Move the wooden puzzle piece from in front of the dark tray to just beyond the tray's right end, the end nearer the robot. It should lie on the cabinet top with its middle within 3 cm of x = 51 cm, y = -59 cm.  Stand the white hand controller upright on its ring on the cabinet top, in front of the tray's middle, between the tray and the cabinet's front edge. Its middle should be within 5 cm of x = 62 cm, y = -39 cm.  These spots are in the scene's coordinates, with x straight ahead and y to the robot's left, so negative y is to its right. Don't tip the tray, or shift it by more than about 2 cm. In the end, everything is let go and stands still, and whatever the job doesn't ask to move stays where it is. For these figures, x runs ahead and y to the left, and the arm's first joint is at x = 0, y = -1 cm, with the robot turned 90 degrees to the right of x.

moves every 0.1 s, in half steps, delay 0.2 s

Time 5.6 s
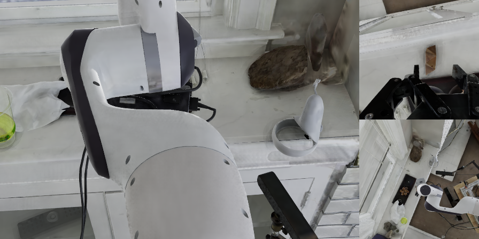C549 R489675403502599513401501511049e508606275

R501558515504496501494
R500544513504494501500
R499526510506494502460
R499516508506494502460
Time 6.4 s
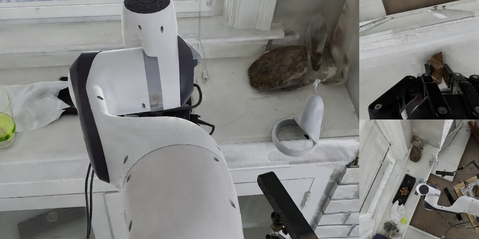C549 R490685404503599512401501512020e507608277

R499510502504496501481
R501510498501496503481
R499496496
R499480496
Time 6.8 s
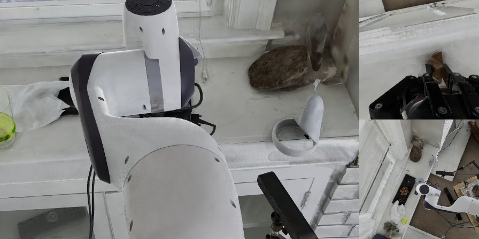C549 R490685406502599515401500510019e507607277

R499460496
R499440496
R499440496
R500450494
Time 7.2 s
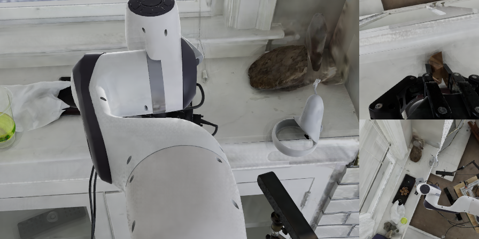C549 R490684406501599516400499509019e507607277

R500464494
R500476494
R499480496
R499480496
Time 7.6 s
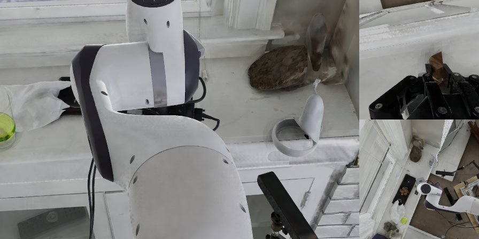C549 R490680406500599516400498509019e508606276

R499482497
R500486500
R501494503
R503502503
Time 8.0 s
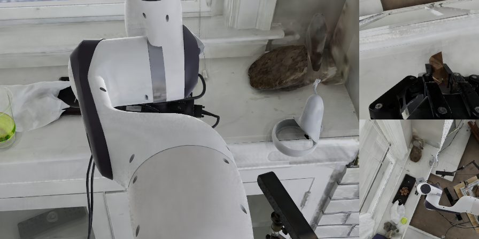C549 R489678405500599515400499509019e508606276

R502506505
R502508505
R501506503
hold
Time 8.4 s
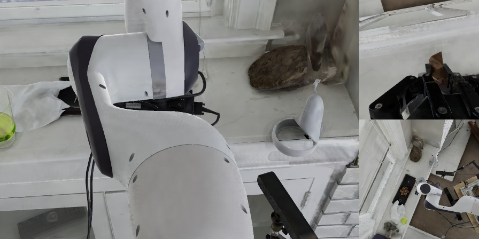C549 R489677405500599514400499509019e508606276

hold
R502496501
R502496501
hold
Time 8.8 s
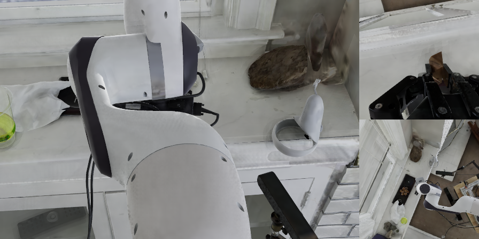C549 R489678405500599514400499509019e508607277

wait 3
R512500508
R523500519
R544500539
R559502557
R551504554
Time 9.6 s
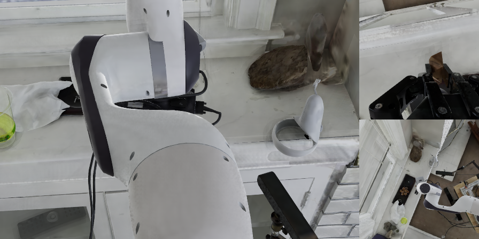C549 R492677406501599515400500510019e508607277

R551506560
R548506563497496503490
R551504571497494503490
R533504556497494503490
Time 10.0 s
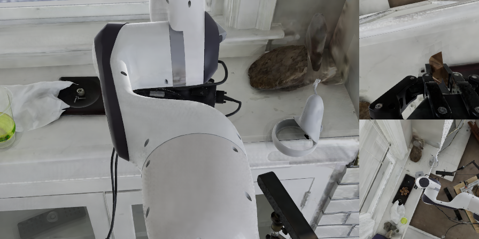C549 R502677413503599515401501512019e509611283

R534508559498494506490
R531510557498492506490
R531510557498492506490
R525510549499492504490
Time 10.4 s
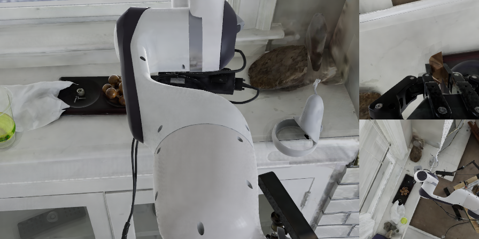C549 R510677420504599514401502513019e510617290

R514520539501492504490
R500526530501492504490
R491528520500492506490
R488526517500492506490
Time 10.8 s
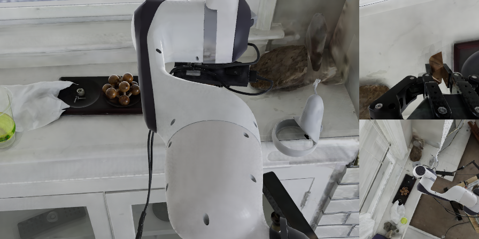C549 R517680426504599514401502512019e513623297

R488518515501494504490
R488516515502494505490
R487516512502494505490
R487512512502494505490
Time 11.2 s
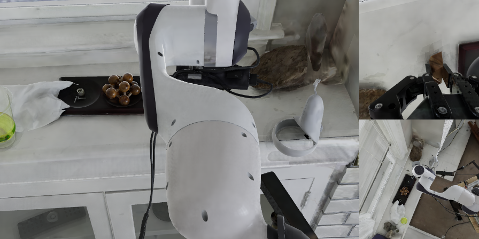C549 R517683427504599513401502512019e513625298

R487514512504494506490
R487518512504494506490
R487514512504494506490
R486514510504494508490
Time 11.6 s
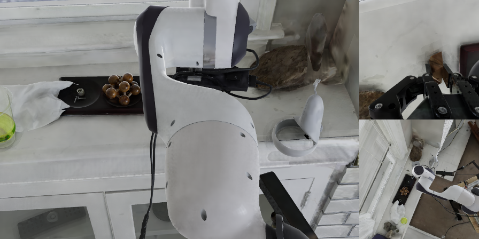C549 R517685427504599512401503512019e513626299

R486512510504494508514
R486512510504494508514
R486512510504494508514
R486510510504494506507
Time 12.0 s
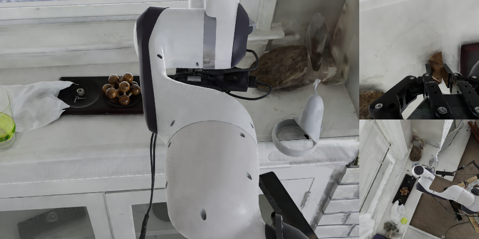C549 R517685427504599512401503512022e513626299

R491508507502494505500
R495504502
hold
hold
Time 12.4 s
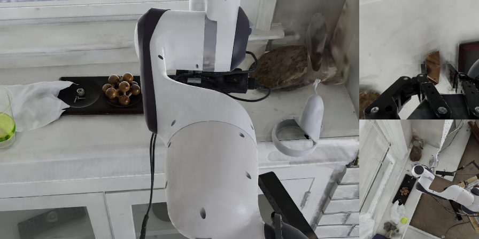C549 R516687428501599513401500510033e512626299

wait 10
R499482497
R499466497
R517442487500514500506
R536424475498528499506
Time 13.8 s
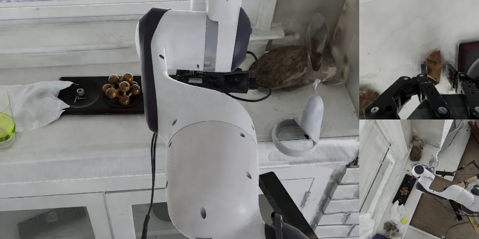C549 R516686429501599514400499509033e513626299

R558414461498544499512
R568412452496554499507
R574418446496558499512
R578426441494558498507
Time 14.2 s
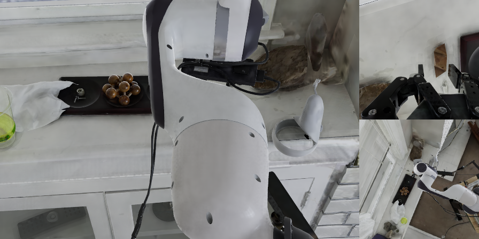C549 R522676427502599516402498521044e514623297

R578442441494552498514
R579454439493546495509
R577462438493542495507
R553476451493532495500
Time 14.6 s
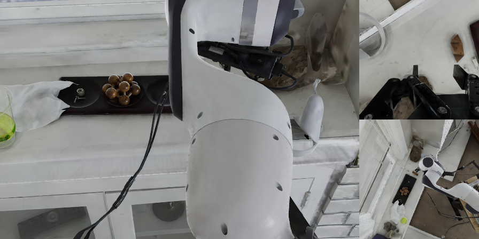C549 R535663420504599515412497547062e517618292

R554478449493530495509
R559480447493532495509
R572478440493536495507
R558480448495530496500
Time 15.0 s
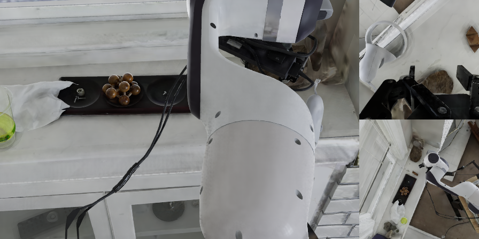C549 R545659415506599514420497559072e519614289

R557480448495528496508
R551480450495528496508
R550482454493528495508
R545484456493526495500
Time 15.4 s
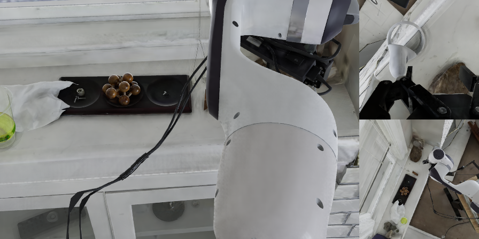C549 R553656410508599513427497568075e521612286

R536488464493522495500
R530490468495518496500
R526492473495516496500
R524492474495514496500
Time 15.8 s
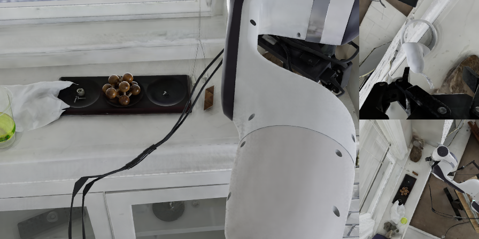C549 R560653405509599512434497575080e522610284

R521492476493514495500
R519492477494514494500
R519492477494514494500
R518492479494512494500
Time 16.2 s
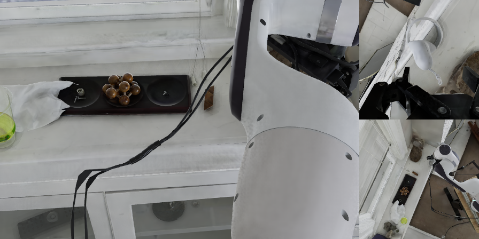C549 R563653403509599511438497578080e523609283

R513494481495510496500
R508494484495508496500
R505496485495508496500
R503496486495506496500
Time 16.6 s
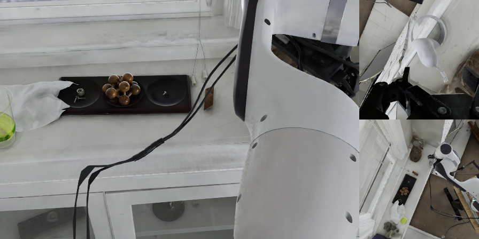C549 R565652402509599511439497579080e523609282

R502498488493506495500
R502498488493506495500
R501496490495506496500
R499494497
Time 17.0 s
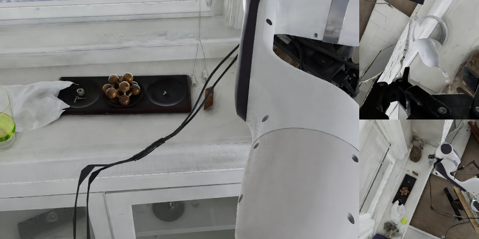C549 R566652401510599510440498580080e523609282

R497494501
R497494503
R499498504
hold
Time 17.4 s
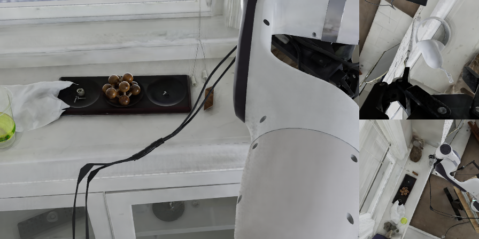C549 R566652400511599508442500581080e523609282

R503502503
R504502501
R504502501
R503502503
hold
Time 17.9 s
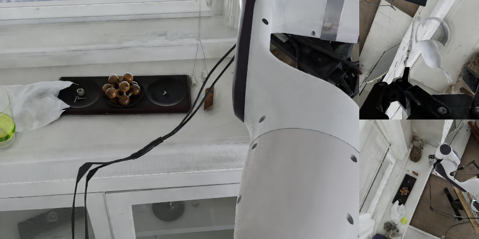C549 R565651400511599508442500582080e523609282

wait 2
R499516502501502498500
R499528502500506500500
R497552501500508500494
R497570501502510501494
R497574503503508499492
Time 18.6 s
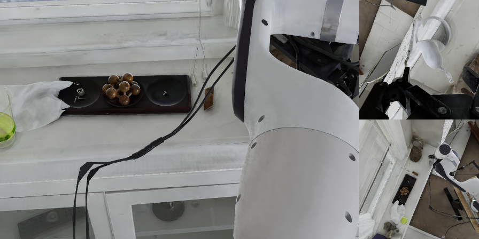C549 R566653400512599507443501582079e523609283

R496570501504504499500
R492554499504502499495
R492542497
R491526495506500500460
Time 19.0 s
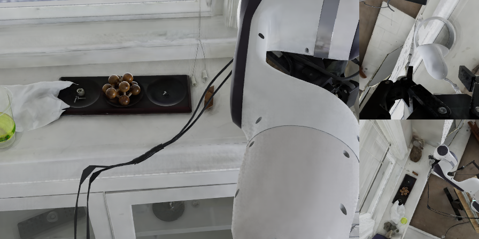C549 R566662401512599506446502584070e523609283

R493514495506500500460
R492506493506500500460
R492502493506500502460
R490502492506500502460
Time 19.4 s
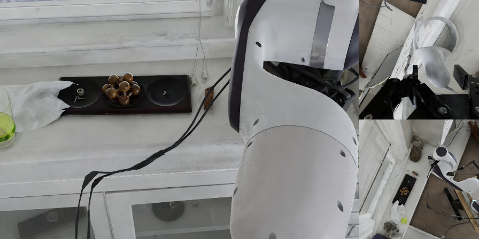C549 R567666402513599505446502584047e522609283

R490502492506500502462
R491504490504500501466
R496506488501500503467
R500492489499502502467
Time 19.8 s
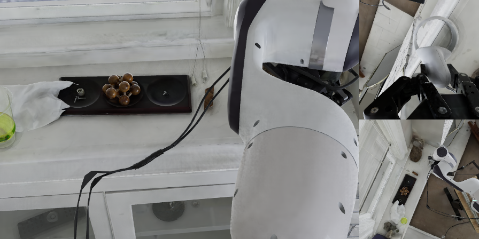C549 R566666402513599508446501584034e522608282

R505478493
R505456498
R504440499
R502450501
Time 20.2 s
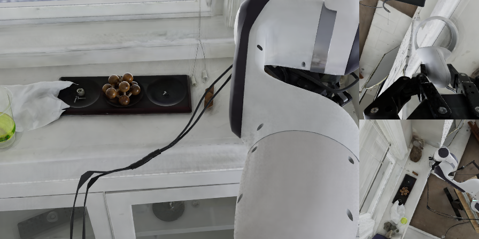C549 R565665401512599509446499584034e522607280

R502466501
R501484503
R504496501494500498490
R504500501494500498490
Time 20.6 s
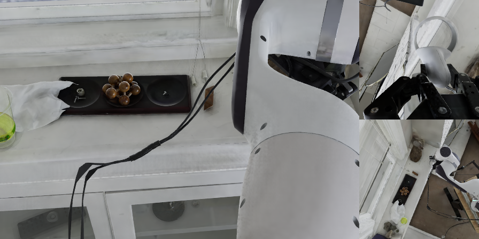C549 R565658400512599511446497584034e522606279

R504500501494500498490
R505498504
R506496508
R507494511
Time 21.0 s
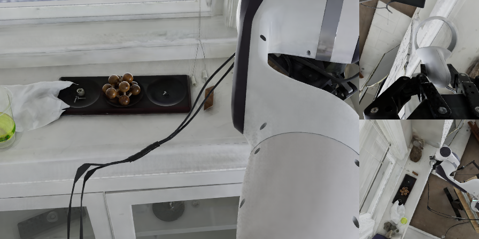C549 R565658399511599509446499584034e522607279

R505494510
R502496505
hold
hold
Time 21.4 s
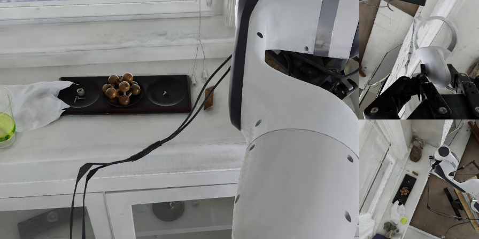C549 R566658401513599508447501585034e522608281

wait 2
R496500499
R479500499
R463500502501496503490
R433500504501492503490
R407500505501490503490
